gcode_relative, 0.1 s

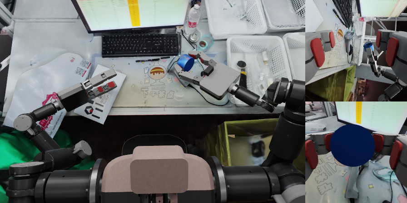R 531 -145 192, 65 68 -34, 71 -70 -4, 61. L 460 194 151, 51 -84 -21, 12 -17 98, 101. Camera 84 12 1121, 26 -1 -97, -2 -100 0

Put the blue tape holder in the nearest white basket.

T1 G91 G1 X4.6 Y-23.4 Z0.5 A-1.7 B2.4 C-2.1 S47.0
T2 G91 G1 X-11.9 Y19.5 Z-7.8 A2.0 B1.4 C1.8 S98.7
